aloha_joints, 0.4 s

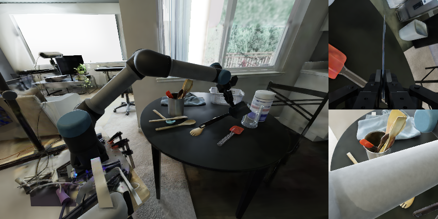R joints -202 -36 49 -98 -139 36, 732 -358 179, -34 -67 -66, -70 -28 65, 3. Camera 3 -568 496, 59 67 -46, 74 -67 -3
[-3.534, -0.626, 0.848, -1.714, -2.420, 0.634, 0.04]

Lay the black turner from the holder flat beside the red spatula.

[-3.690, -0.517, 0.873, -1.880, -2.360, 0.378, 0.00]
